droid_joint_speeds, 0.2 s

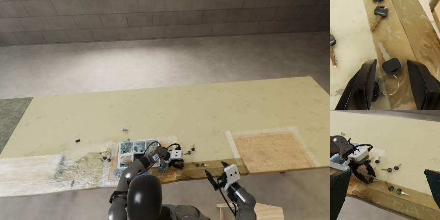R joints 38 -61 -109 -22 89 73 43, 164 -277 232, 88 37 -29, 37 -93 -5, 82. L joints -93 9 -75 46 -49 19 -53, 281 -159 14, -21 -75 -63, -96 26 1, 35. Camera -114 -61 963, 65 -2 -76, -7 -100 -3

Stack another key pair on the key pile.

[0.00, 0.00, 0.00, 0.00, 0.00, 0.00, 0.00, 0.00, 0.00, -0.02, 0.00, 0.03, 0.00, -0.01, 0.00, 0.57]
